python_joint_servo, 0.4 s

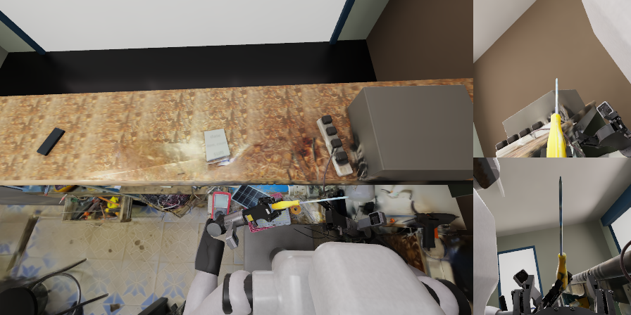R joints -27 41 -25 -110 68 -34 68, 206 -50 330, 19 76 63, 97 -7 -22, 70. L joints 36 32 -2 -117 -34 -49 -59, 232 91 337, 26 -87 41, -77 -44 -45, 25. Camera 133 197 1074, 35 6 -94, 2 -100 -6
right.servo_j([-0.464, 0.717, -0.442, -1.926, 1.192, -0.596, 1.181])
right.gripper.move(0.070)
left.servo_j([0.636, 0.552, -0.033, -2.042, -0.588, -0.859, -1.033])
left.gripper.move(0.025)

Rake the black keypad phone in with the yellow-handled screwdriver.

left.servo_j([0.673, 0.699, -0.418, -2.118, -0.596, -0.915, -1.087])
left.gripper.move(0.000)
